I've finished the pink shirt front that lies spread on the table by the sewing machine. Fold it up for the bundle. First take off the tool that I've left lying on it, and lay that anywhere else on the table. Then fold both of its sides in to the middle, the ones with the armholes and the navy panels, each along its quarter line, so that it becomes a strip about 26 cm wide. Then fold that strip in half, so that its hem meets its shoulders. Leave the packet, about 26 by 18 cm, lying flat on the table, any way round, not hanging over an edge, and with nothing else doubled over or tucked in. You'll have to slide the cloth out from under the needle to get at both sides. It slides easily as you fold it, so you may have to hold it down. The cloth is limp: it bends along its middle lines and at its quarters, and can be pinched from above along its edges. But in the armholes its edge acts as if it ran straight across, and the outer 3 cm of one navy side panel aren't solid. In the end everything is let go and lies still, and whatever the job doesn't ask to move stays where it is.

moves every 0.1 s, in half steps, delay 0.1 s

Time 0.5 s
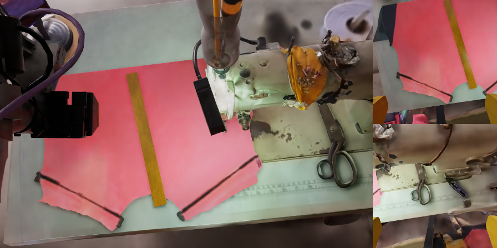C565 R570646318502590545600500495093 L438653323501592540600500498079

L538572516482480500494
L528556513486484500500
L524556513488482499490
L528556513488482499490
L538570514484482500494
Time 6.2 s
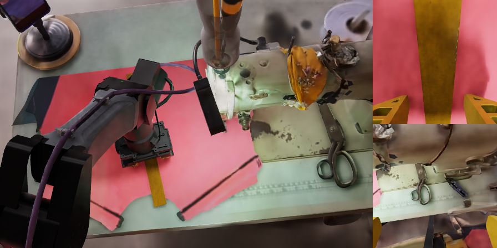C565 R570646318502590544600500495093 L463716327500600498597501524040

L498512514
L498512514
L497510512
L497510510
L497510510504498502494
L497510510504498502494
L497510510504500502488
L497510508504500502488
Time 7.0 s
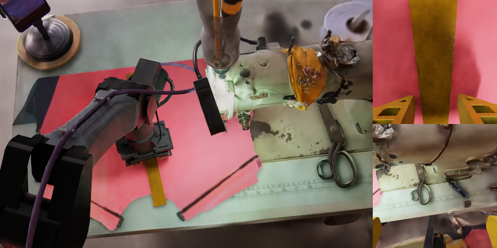C565 R570646318502590544600500495093 L464716327500600498597501524030

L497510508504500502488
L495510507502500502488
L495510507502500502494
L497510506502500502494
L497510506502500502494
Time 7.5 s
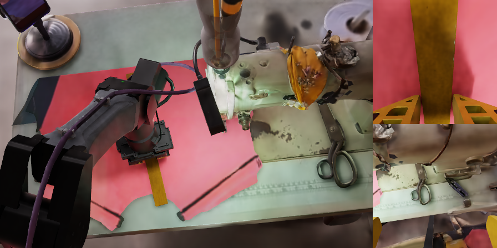C565 R570646318502590544600500495093 L464716327500600499597500524025

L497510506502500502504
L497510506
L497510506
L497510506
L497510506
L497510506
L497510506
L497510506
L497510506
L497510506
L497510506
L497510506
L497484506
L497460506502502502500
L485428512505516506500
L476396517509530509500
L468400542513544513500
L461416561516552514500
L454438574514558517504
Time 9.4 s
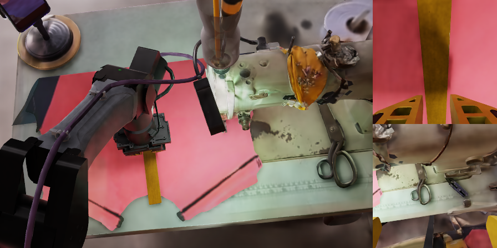C565 R570646318502590544600500495093 L462708332497600501599503510019

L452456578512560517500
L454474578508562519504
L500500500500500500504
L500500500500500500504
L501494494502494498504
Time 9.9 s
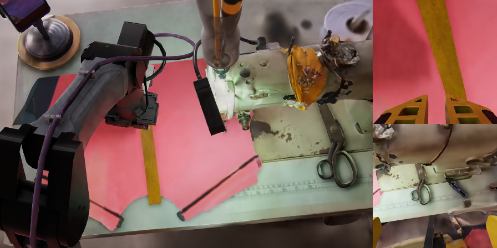C565 R570646318502590544600500495093 L457708339492600503599508492009

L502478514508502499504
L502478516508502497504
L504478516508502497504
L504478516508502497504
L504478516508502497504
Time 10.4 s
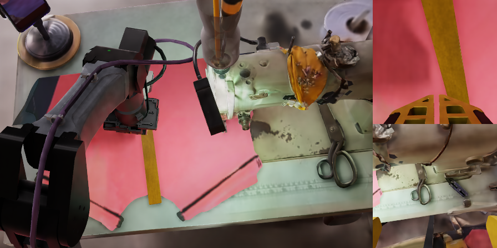C565 R570646318502590544600500495093 L457708339492600503599508492000

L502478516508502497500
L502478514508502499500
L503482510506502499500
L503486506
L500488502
